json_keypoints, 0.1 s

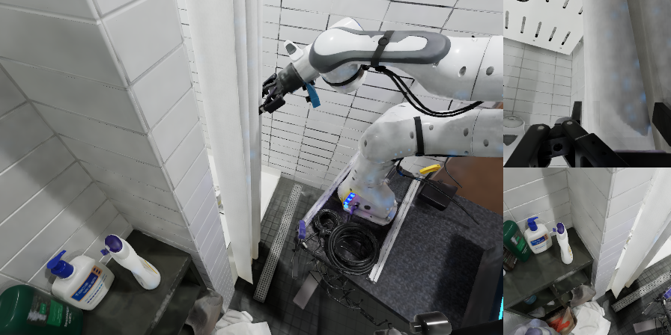R 384 166 365, 56 48 -67, -65 76 0, 68. Camera -18 690 838, 40 -50 -76, -78 -62 0
{"arm": {"points": [316.2, 107.9, 446.0, 412.4, 132.5, 365.4, 354.8, 199.4, 365.4]}}

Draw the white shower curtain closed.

{"arm": {"points": [314.0, 107.8, 446.9, 403.7, 140.1, 366.5, 359.4, 191.6, 366.4]}}
